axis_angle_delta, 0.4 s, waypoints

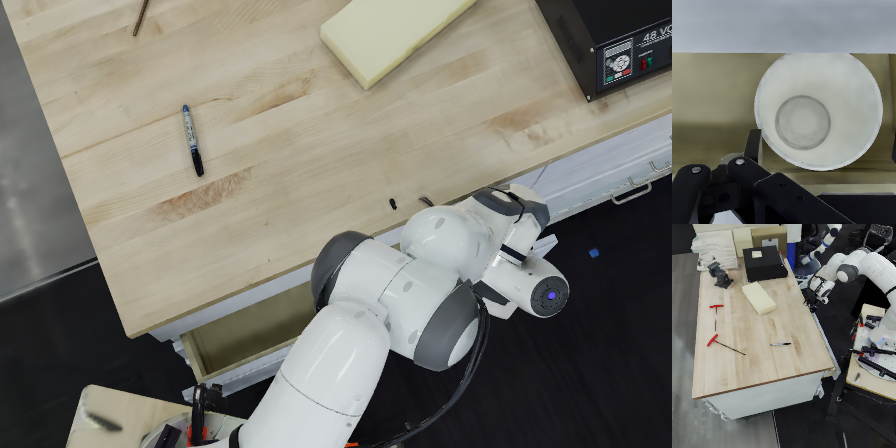R 559 -260 -193, 41 29 -86, 58 -81 1, 88. Camera 92 -89 1525, 25 6 -97, 23 -97 0

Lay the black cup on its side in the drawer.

position: -1.8 3.1 2.0; rotation: 0.79 -0.37 0.48 1.5; gripper: 4.4
